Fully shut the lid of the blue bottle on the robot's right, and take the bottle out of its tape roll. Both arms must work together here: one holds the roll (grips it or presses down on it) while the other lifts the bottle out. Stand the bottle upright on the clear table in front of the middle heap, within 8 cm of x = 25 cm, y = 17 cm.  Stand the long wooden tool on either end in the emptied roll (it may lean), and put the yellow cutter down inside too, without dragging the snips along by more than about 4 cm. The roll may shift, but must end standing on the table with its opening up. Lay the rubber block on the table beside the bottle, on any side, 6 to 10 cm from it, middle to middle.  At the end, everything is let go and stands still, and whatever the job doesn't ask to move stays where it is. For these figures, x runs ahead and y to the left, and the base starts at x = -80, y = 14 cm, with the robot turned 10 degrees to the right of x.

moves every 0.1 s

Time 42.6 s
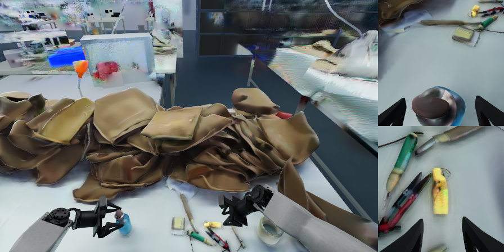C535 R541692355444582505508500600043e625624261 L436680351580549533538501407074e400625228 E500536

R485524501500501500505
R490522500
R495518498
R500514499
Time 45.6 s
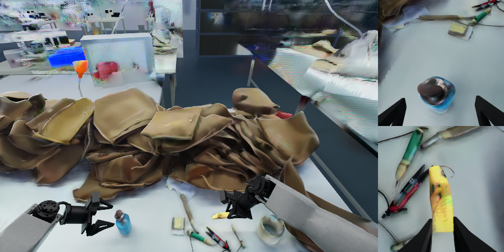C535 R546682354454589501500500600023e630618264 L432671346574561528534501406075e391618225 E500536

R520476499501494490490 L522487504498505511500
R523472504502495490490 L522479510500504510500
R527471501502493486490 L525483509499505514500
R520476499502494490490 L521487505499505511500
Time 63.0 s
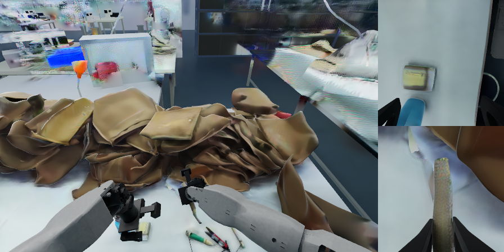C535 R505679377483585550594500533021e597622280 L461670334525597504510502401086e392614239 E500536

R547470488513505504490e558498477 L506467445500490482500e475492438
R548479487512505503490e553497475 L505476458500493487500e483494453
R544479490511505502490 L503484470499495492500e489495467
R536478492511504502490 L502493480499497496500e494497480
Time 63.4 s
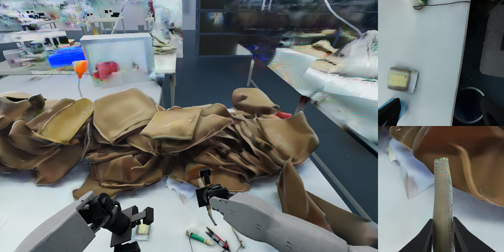C535 R522671374484575564597498526021e615621272 L463662323537593507518500402086e387613226 E500536

R520485495506502501490 L501499491
R518484494506502502490 L500500498
R522479494509503503490e520502477 L499498501
R531477491511504503490e526502471 L499498501
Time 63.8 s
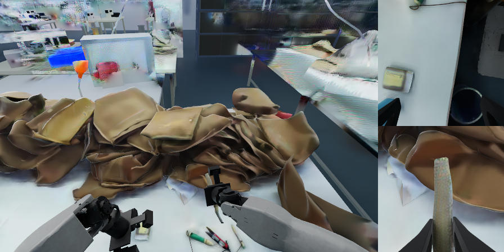C535 R528663373483568571597500524021e623621267 L463663321537592507518500402086e387613224 E500536

R524491492506503501490 L500498501
R522495490505502501490 L500498500
R525486492509502502490 L500498500
R530481491511503502490
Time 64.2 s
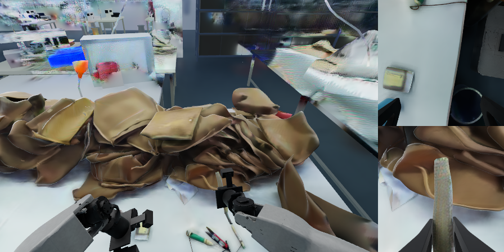C535 R539658370484557581598500519021e632620258 L463663321537592507518500402086e387613224 E500536

R540486492511504501490e524498469
R539490492512504501490e521500466
R535494488511504502490
R533500484510503501490 Le504503498
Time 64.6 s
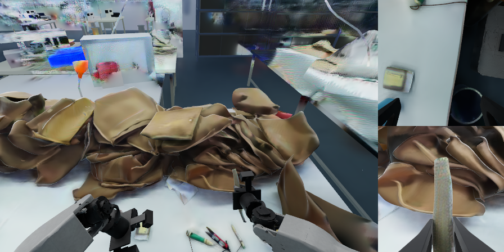C535 R553653369489544589599499513021e640619249 L463663321537592507518500402086e387613224 E500536

R535497488511503501490 Le504503498
R537494492512503500490e517494471
R538494492512504501490e514496471 L501500498
R536498488512504501490
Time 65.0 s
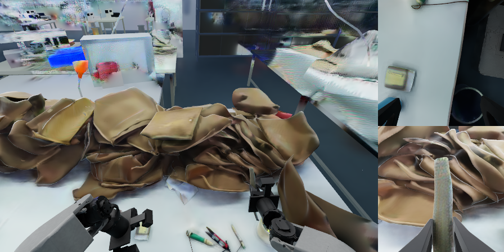C535 R569650366493525597600500507021e648617238 L462662322537593508518501402086e387614224 E500536

R531503486510503501490
R521501492506502500490
R518499496505501500490
R517494498507501500490e502500487 L500498501
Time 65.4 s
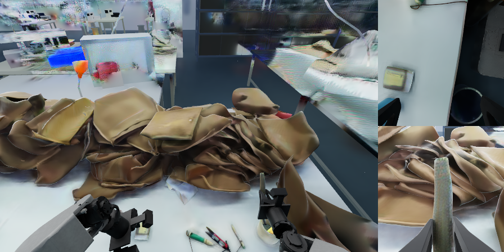C535 R577652363495517598600500505021e651615233 L463663321537593507518500402086e388614224 E500536

R517494497507502500490e501501486 L500498501
R515503493503502500490 L500498500
R507505493502500501490 L500498500
R508499497503500500490 L499498500e504503498
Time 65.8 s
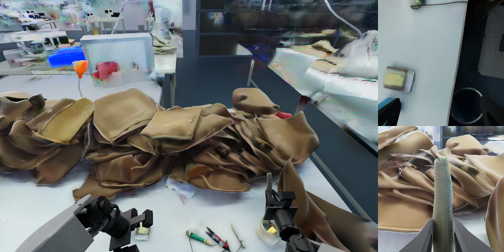C535 R582651362497509600600501503021e652615229 L463663321537593507518501402086e388614224 E500536

R508497498503501500490 Le505504498
R508496498503501500490e498502492 L502499500
R507497498e498503491 L502500499
R506501497502501501490 L500498500
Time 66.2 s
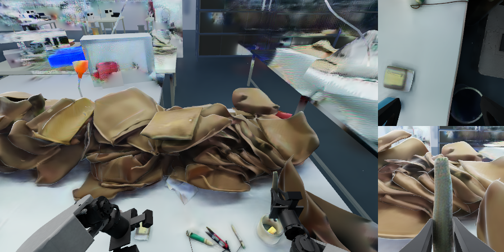C535 R588649362499505600600500501021e653615227 L462663321537593507518501402086e389615223 E500536

R499502496 L500497501
R498501498 L500498500
R497499499 L500498500
R497498500 L499498500
R497498500
R497498500
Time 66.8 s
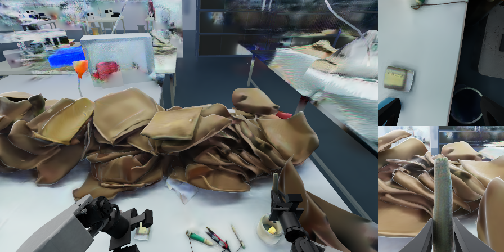C535 R587650362499504600600500501021e652615226 L463663321537593507518501402086e389615223 E500536

R498498500
R499498500
hold
R500498500
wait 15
R500508498
R501518496
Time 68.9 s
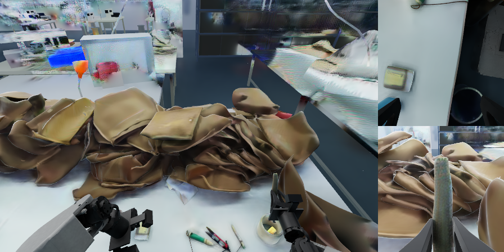C535 R588651362499503600600501501021e652616226 L462663321537593507518501402086e389615223 E500536

R502531493499500499490
R502538490
R501528493
R502525494e489510492
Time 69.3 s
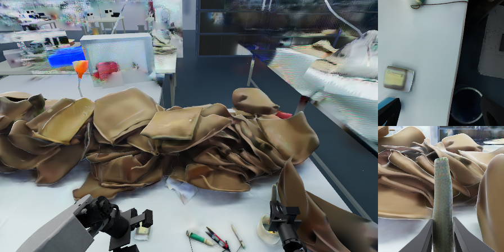C535 R589664359499505600600500501021e649619224 L462663321537593507518501402086e389615223 E500536

R501526494e488511492
R501524494
R501524493
R500513496
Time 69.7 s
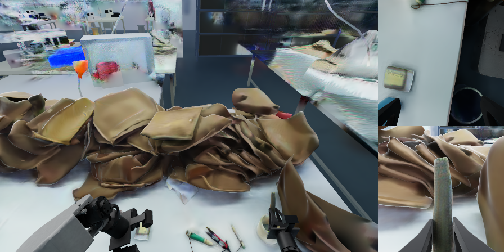C535 R589673356499505600600500501021e646623222 L462663321537593507518501402086e389615223 E500536

R500508499
R499502500500499499509
hold
R499498501
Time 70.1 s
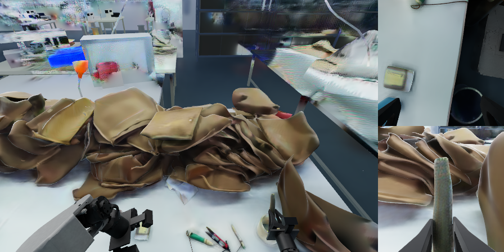C535 R589674356498504600600500502022e645623222 L462663321537593507518501402086e389615223 E500536

R500498500
hold
R500499500500500500514
R500498501500500500513
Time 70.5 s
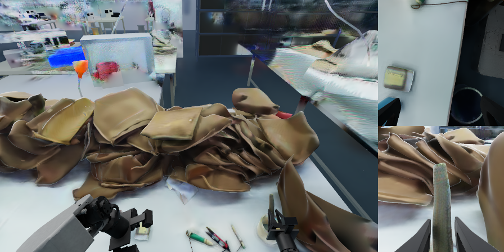C535 R589674356498504600600500502029e645623222 L462663321537593507518501402086e389615223 E500536

R500498500500500500508
hold
hold
hold
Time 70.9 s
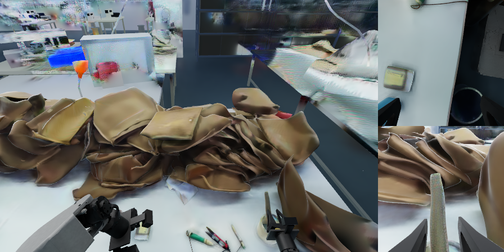C535 R589674356498504600600500502033e645623222 L462663321537593507518501402086e389615223 E500536

R500497499500500500514
R500497497500500500514
R500491484500500500509
R500484471
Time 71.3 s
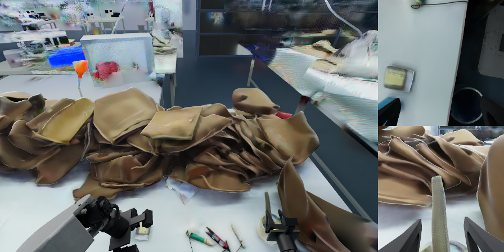C535 R588672353498504600600500502046e646622220 L462663321537593507518501402086e389615223 E500536

R501487471
R502485468496500500500e516483476
R500477464493501500500e520477473
R495466456486500500500
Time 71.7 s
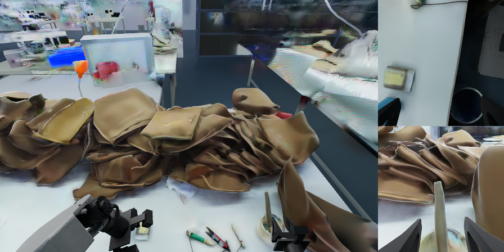C535 R588664341499510599600500501046e654615212 L462663321537593507518501402086e389615223 E500536

R493467453480499500500
R494462455479499499500
R494455457480499499500e530454488
R495469474488498499500e516472490
